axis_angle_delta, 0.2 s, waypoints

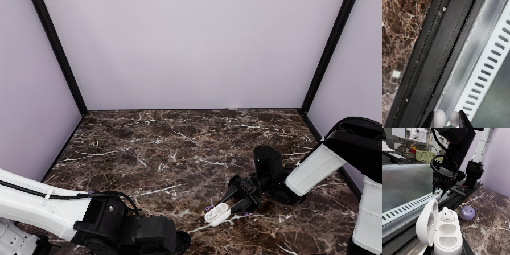R 117 -64 119, -55 84 -4, 81 54 24, 24. L -14 107 59, -6 -24 -97, -90 -42 16, 26. Camera -179 13 651, 77 0 -64, 0 -100 -1

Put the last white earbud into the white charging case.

right position: -0.2 0.1 0.0; rotation: -0.41 0.55 0.73 0.5; gripper: 0.0
left position: 1.2 -0.8 5.0; rotation: -0.19 0.69 0.70 14.3; gripper: 2.3
